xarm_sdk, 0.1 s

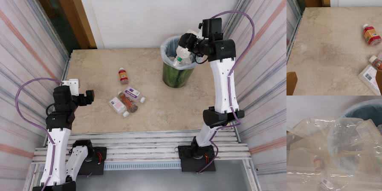R 417 -219 424, 75 24 -62, -12 -87 -48, 55. L 258 313 264, 82 3 -57, 4 -100 0, 92. Camera -161 -1 969, 49 -1 -87, -2 -100 0
right.set_servo_cartesian([416.5, -218.7, 423.7, -142.1, -38.4, -33.5])
right.set_gripper_position(503)
left.set_servo_cartesian([257.6, 313.2, 264.0, -179.5, -55.6, 1.8])
left.set_gripper_position(844)

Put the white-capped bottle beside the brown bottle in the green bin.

right.set_servo_cartesian([481.7, -240.2, 484.3, -140.9, -59.8, -31.8])
right.set_gripper_position(129)
left.set_servo_cartesian([257.7, 313.2, 264.1, -179.5, -55.6, 1.8])
left.set_gripper_position(847)
